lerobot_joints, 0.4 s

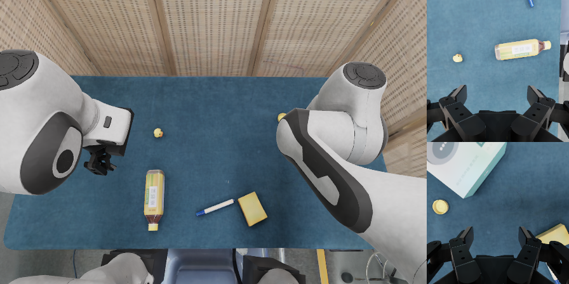R joints -1 -13 1 -144 -2 132 48, 443 -258 217, 0 -4 -100, -100 3 -1, 64. L joints 0 -41 -1 -153 -1 114 46, 337 242 314, 3 0 -100, -100 2 -3, 85. Camera 175 -10 863, 35 2 -94, 9 -100 1
{"right_j1.pos": -1.4, "right_j2.pos": -12.6, "right_j3.pos": 1.2, "right_j4.pos": -144.1, "right_j5.pos": -2.4, "right_j6.pos": 131.8, "right_j7.pos": 47.9, "right_grip.pos": 75, "left_j1.pos": -0.2, "left_j2.pos": -41.2, "left_j3.pos": -0.9, "left_j4.pos": -152.9, "left_j5.pos": -0.5, "left_j6.pos": 113.5, "left_j7.pos": 45.6, "left_grip.pos": 100}

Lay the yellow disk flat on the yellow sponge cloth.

{"right_j1.pos": -1.6, "right_j2.pos": 9.6, "right_j3.pos": 2.1, "right_j4.pos": -129.1, "right_j5.pos": -9.2, "right_j6.pos": 138.3, "right_j7.pos": 54.3, "right_grip.pos": 75, "left_j1.pos": -0.2, "left_j2.pos": -41.2, "left_j3.pos": -0.9, "left_j4.pos": -152.9, "left_j5.pos": -0.5, "left_j6.pos": 113.5, "left_j7.pos": 45.6, "left_grip.pos": 100}
